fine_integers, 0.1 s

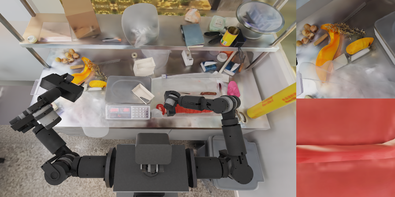R 404 -133 33, 11 2 -99, -99 -12 -12, 70. L 422 406 386, 75 -2 -66, -33 -88 -35, 86. Camera -3 25 1098, 41 -2 -91, 1 -100 2
40418,-13286,3268,-22800,20219,-1084,6986,42191,40634,38633,-26126,6820,-11941,8600

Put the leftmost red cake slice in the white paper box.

40419,-13287,3268,-22793,20226,-1084,6784,42190,40631,38632,-26119,6828,-11937,8600
